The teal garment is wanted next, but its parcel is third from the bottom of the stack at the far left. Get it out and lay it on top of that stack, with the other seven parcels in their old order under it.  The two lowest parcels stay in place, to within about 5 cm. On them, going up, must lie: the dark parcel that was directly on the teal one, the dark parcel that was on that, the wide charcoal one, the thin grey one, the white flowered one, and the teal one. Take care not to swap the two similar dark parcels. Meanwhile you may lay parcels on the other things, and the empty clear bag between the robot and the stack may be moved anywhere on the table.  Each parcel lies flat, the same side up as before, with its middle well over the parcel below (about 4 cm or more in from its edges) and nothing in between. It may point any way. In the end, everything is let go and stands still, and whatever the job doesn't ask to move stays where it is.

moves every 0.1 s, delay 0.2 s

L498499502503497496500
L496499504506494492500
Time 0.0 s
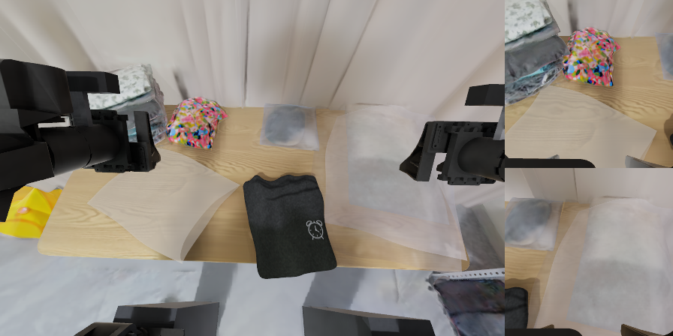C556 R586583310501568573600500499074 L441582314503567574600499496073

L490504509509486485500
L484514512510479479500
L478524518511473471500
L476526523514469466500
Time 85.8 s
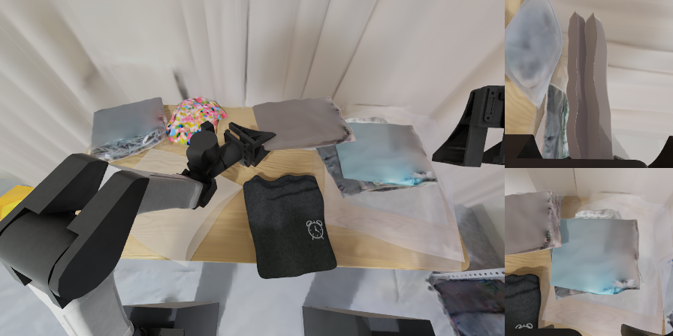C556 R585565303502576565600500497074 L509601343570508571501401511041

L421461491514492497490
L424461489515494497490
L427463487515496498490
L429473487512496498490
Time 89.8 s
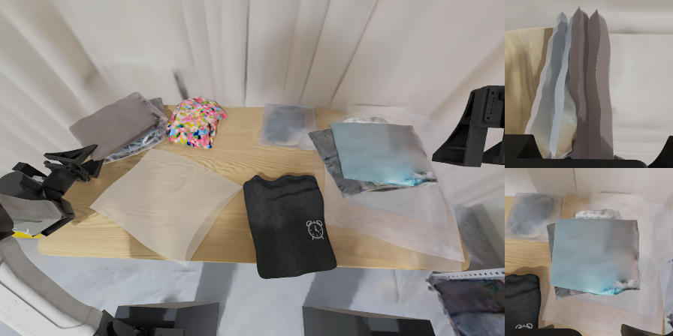C556 R585565303502576565600500497074 L381620348517503598501400503041

L500506499
L500505499
L500505499
L500505499
L500504499
L500504499
L500504499
L500504499
L499496500497498500490
L499488501495496502490
L498489502491497503514
L497489503488498504506
L497499503487499503523
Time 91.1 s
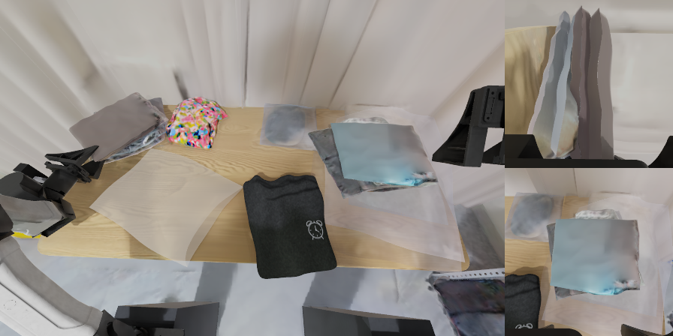C556 R585565303502576565600500497074 L381620347517507598501400507041

L498508502486500502516
L497502504492499503509
L494490507498499507495
L494490508499497507500
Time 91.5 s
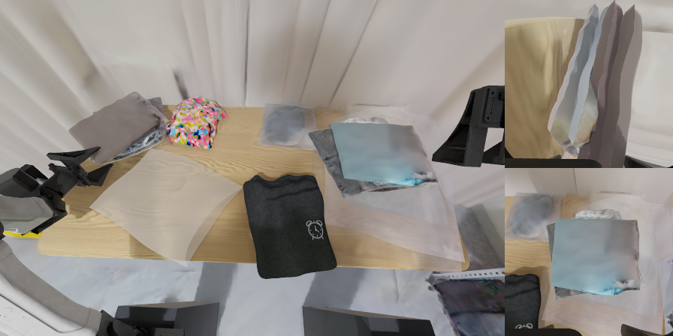C556 R585565303502576565600500497074 L382625345520519596497402520067

L494490508500497507500
L494489509501497507500
L493489509501497507500
L493489509501497507500
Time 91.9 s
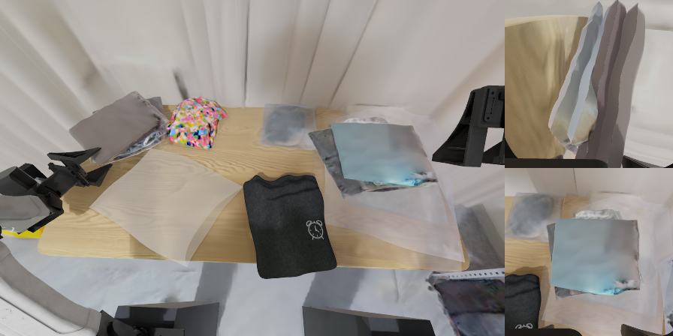C556 R585565303502576565600500497074 L383625345521521595497403523065

L493489509501496507500
L493489509501496507500
L493489509501496507500
L493489509501496507500
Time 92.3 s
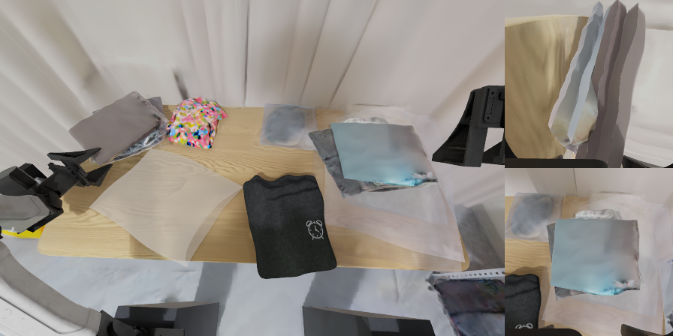C556 R585565303502576565600500497074 L383625345521522595497403523065

L493489509501496507500
L493489509501496507500
L493489509501496507500
L493489509501496507500
L493489509501496507500
L493489509501496507500
L493489509501496507500
L493489509501496507500
L492489509501496507500
L493484508502496506504
L493479508502496505500
L493475509503496506507
L493470510504496507500
L493470510504496508500
L493471510504496507500
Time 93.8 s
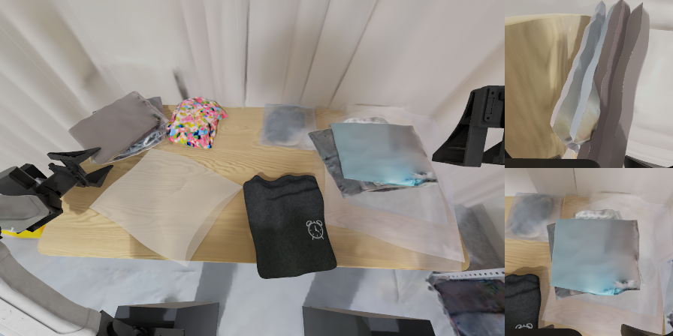C556 R585565303502576565600500497074 L383625345522523595496403524071

L492471510505496508500
L492471510506496508500
L492471511506496508500
L492471511506496508500
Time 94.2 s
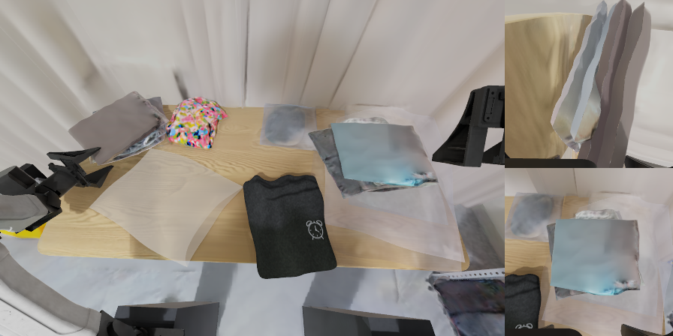C556 R585565303502576565600500497074 L383625344522523595495403525072

L491472510506496508500
L492473509506497508500
L495476508506499507500
L498480506506501506500
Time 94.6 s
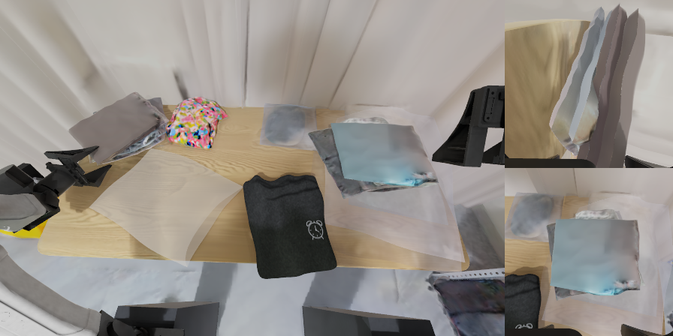C556 R585565303502576565600500497074 L381623345517525595496403526073

L500485505505502504500
L500490504504502504500
L499491504504502503500
L499492503504501503500
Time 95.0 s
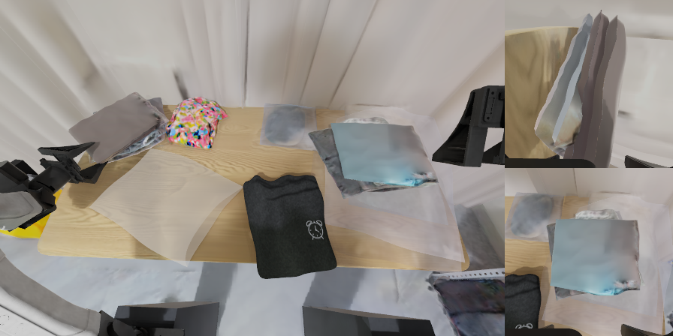C556 R585565303502576565600500497074 L380620346516523596498403524073

L500494502503501502500
L500495501503501502500
L500496501
L500497501
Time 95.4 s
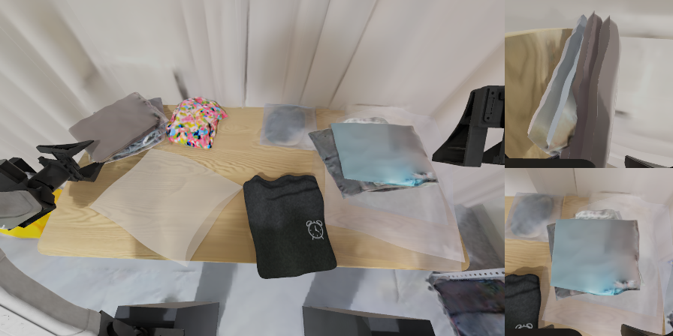C556 R585565303502576565600500497074 L380619347515522596500402522073

hold
hold
hold
L502501499
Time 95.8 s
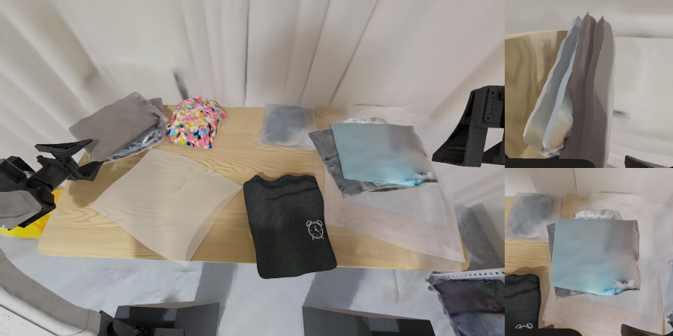C556 R585565303502576565600500497074 L380618347515521597502402521073

L502501499
L502501499
L502501499
L501502499
L501502499
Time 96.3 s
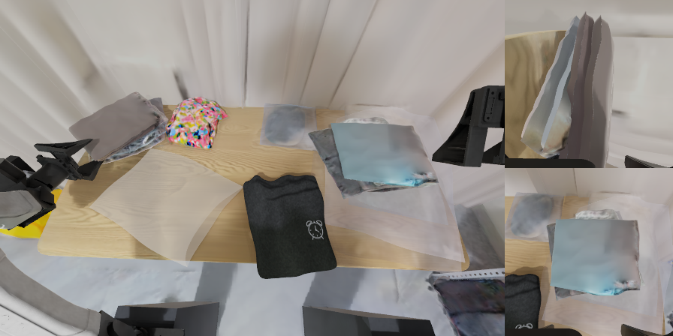C556 R585565303502576565600500497074 L380618347515520597502402520073

L501510499
L501518500
L500518500
L500519499
L500517499497499498500
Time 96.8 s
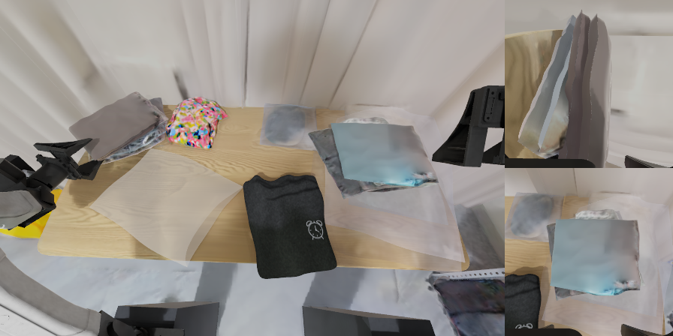C556 R585565303502576565600500497074 L380618347516518597504402518073

L500514499497499498500
L500514499497499498500
L500514499497499498500
L500513499497499498500
L500513499497499498500
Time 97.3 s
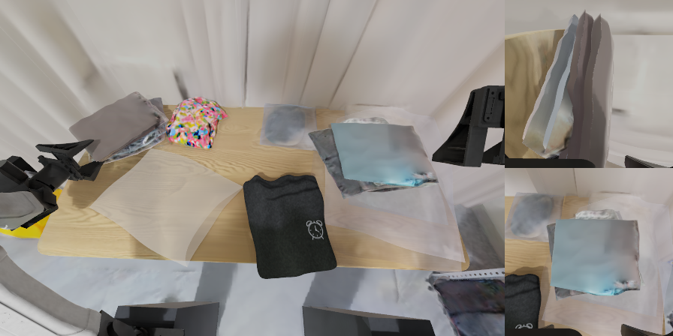C556 R585565303502576565600500497074 L380619347516519597504402518073

L500511499497499498500
L500508499498499498500
L500504499
L500503500
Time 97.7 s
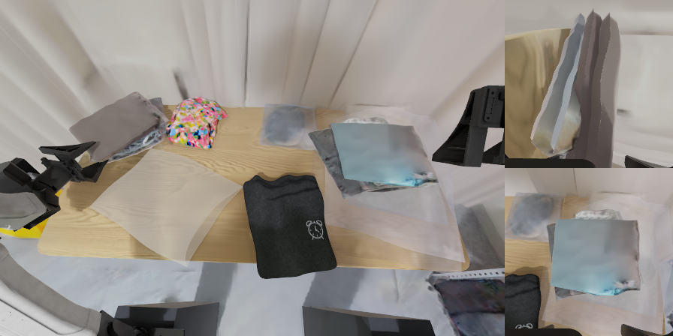C556 R585565303502576565600500497074 L380621347517519597503402519073

L500503500
L500503500
L500503499
L499502499
L499502499
L500502499
L500502499
L500502499
L500502499
L500502499
L500502499
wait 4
L499493489501501502500
L498485479502502504500
L498486468501502502500
L494481461501502502500
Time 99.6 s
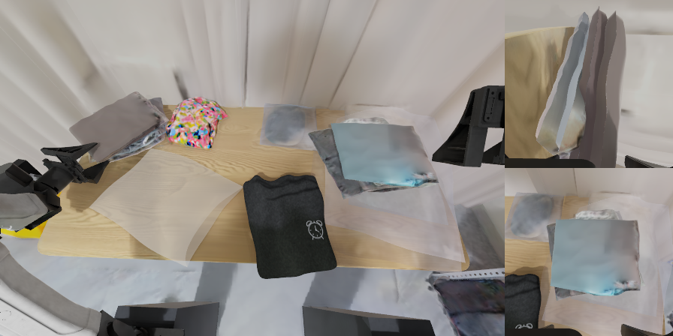C556 R585565303502576565600500497074 L381624345517522596500402522073

L499474459502503503500
L506469461503504504500
L525460476503505504500
L539454491503505504500
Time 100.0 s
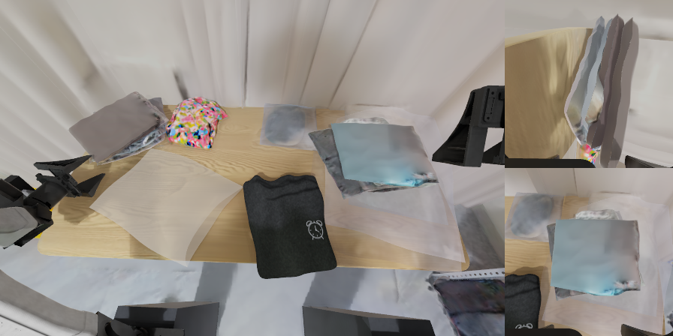C556 R585565303502576565600500497074 L380624335515524596496403525073

L555445497504506505500
L567441500503507505500
L574444500502508504500
L574449500501509503500
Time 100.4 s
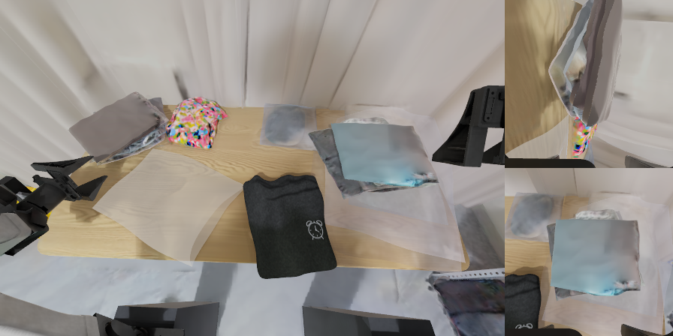C556 R585565303502576565600500497074 L392614330519525595498403526073

L575462501500511502500
L578473502498513501500
L579477507499515501500
L578476511501517503500
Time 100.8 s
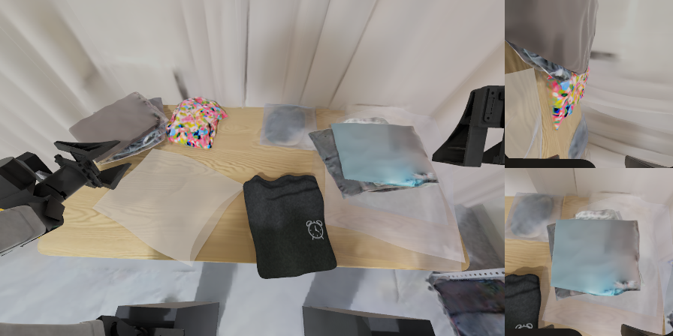C556 R585565303502576565600500497074 L422600332533524591506403524073

L578487513500518503495
L577495515499519503495
L577495517500520504494
L578497516500520504500
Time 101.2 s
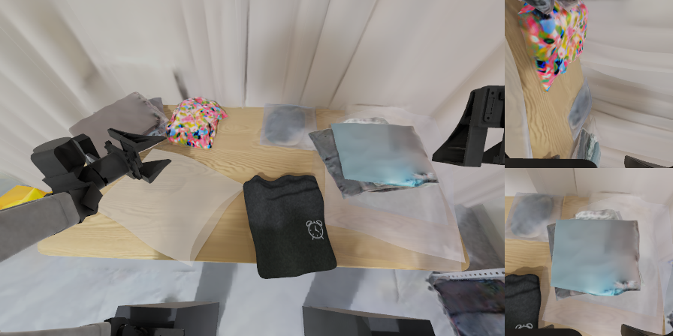C556 R585565303502576565600500497074 L447599334551528582511404526068

L579494514501520504500
L580490514503520504500
L581488512504522503500
L582488509504524502500
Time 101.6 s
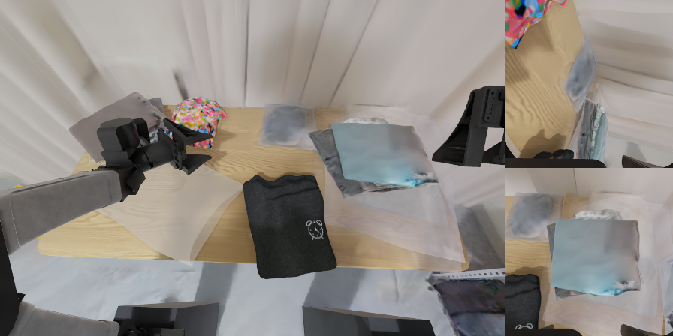C556 R585565303502576565600500497074 L475601338569532565519405526066

L581492507503524502494
L580495506502524502494
L575502502502523502500
L571508498502523501500
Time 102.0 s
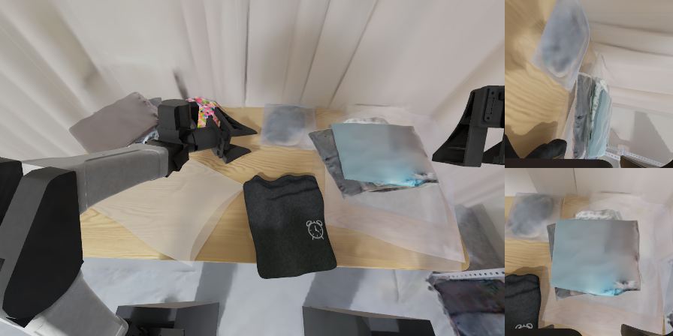C556 R585565303502576565600500497074 L502601342582533547526406520060

L562519493502522500500
L555526491502521500500
L548528491505519498500
L544525492508518496500
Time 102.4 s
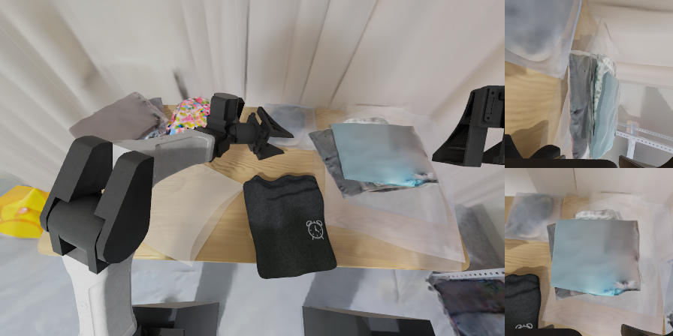C556 R585565303502576565600500497074 L528610343590535527532406515059

L541520494509515495500
L541515497510513495500
L538506503509507495500
L536500508509503495500
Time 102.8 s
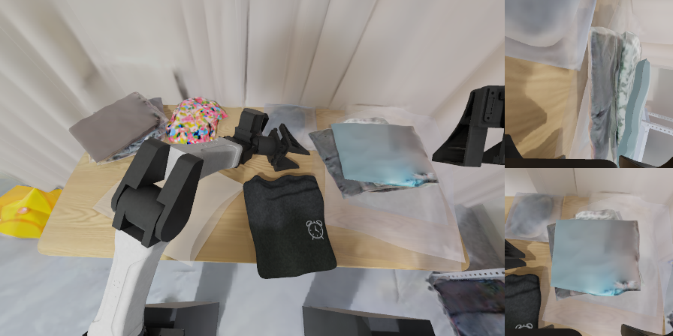C556 R585565303502576565600500497074 L541625341592537515535407513059

L529496508507502495500
L523496509506501496500
L515492508505500496500
L509491507505500497500
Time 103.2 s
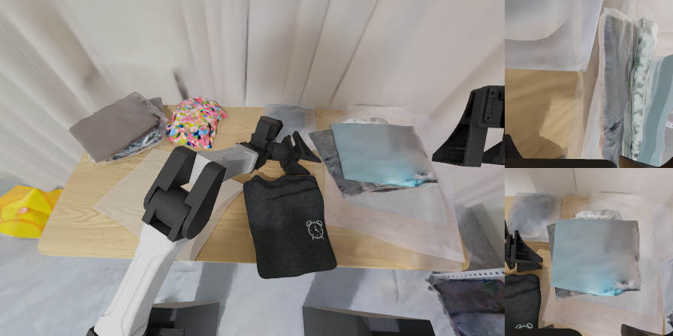C556 R585565303502576565600500497074 L549630340593536512535407510059

L507491506505500497500
L506491505505500497500
L506491505505501497500
L506491505505501497500
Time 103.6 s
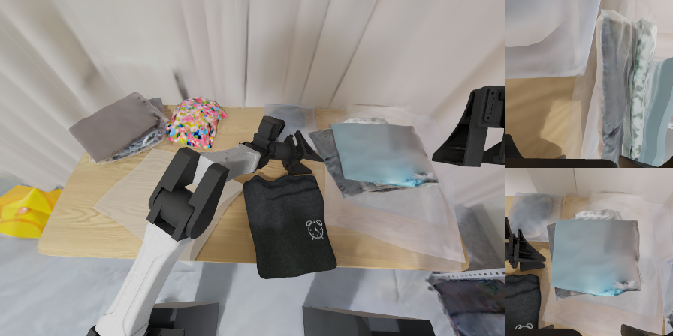C556 R585565303502576565600500497074 L550630341593535513534406510059

L506491504504501497500
L504492502503501498500
L503493501
L501495501
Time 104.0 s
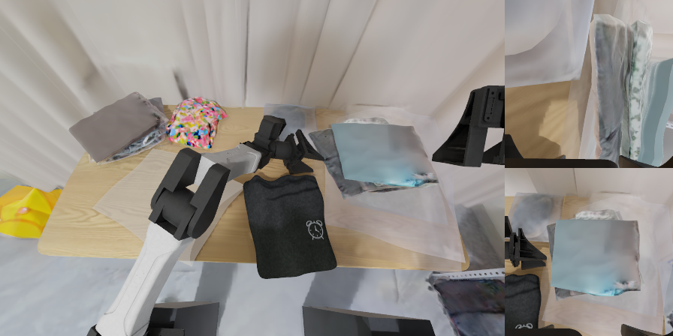C556 R585565303502576565600500497074 L551629342593534513533406508059

L500497500
hold
hold
hold
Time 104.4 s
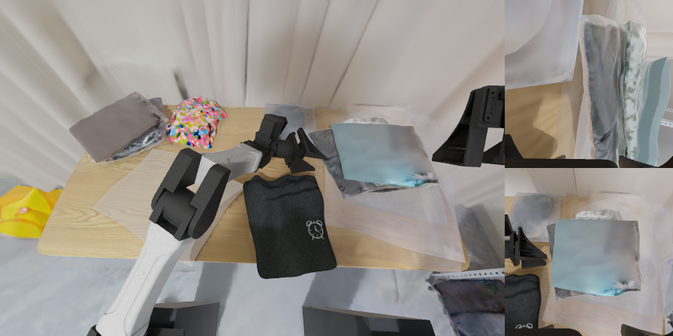C556 R585565303502576565600500497074 L552628342594532514532405506059

L501503499499500501500
L502507498497500502500
L506507499497499502500
L509507500497499501500
L512507500497499501500
L513506501
L512505501498499501500
